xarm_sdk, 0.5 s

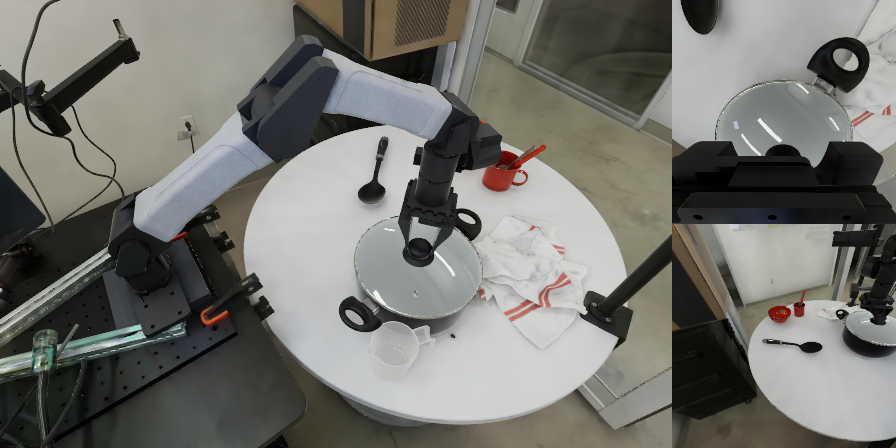R 433 -167 156, -2 0 -100, 64 -77 -1, 42. Camera 83 -450 697, 35 57 -74, 84 -54 -3
arm.set_servo_cartesian([433.4, -167.0, 155.8, -179.5, 1.0, 39.5])
arm.set_gripper_position(477)

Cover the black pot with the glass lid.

arm.set_servo_cartesian([430.1, -165.2, 156.0, -178.4, 2.2, 39.8])
arm.set_gripper_position(766)
